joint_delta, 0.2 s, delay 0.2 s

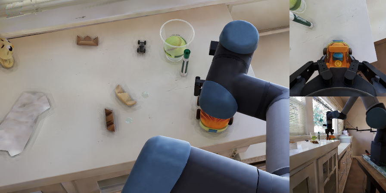R joints -232 -63 104 -130 -90 -12, 465 -383 60, -1 0 -100, -65 -76 0, 63. Camera 162 25 1004, 39 -24 -89, -52 -86 0

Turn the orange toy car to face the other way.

R504507459532500505460
